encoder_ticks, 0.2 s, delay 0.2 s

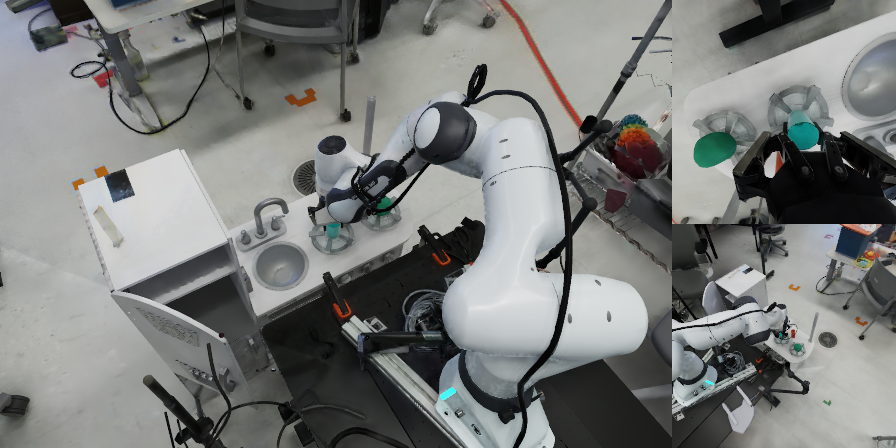R joints -28 80 27 -84 -62 148 50, 616 -2 56, 0 0 -100, 27 96 0, 47. Camera -112 362 1240, 51 -26 -82, -45 -89 0
1728,2960,2358,1094,1348,3732,2617,47

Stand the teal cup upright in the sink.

1723,2956,2364,1090,1354,3726,2603,7
